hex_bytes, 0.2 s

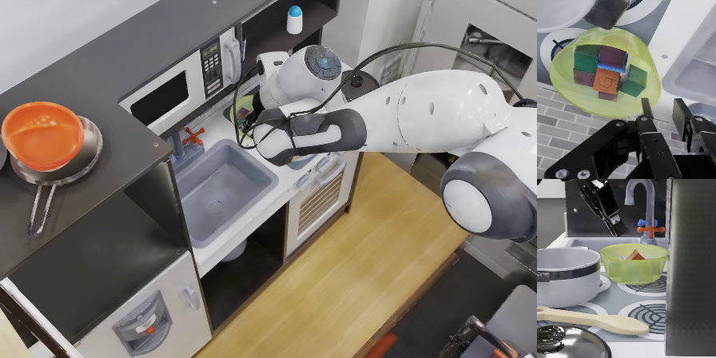R -47 951 805, -40 86 32, -45 12 -89, 26. Camera 1031, 0 82 57, 100 0 0

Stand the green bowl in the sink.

80E8108417FC80A7FAB42
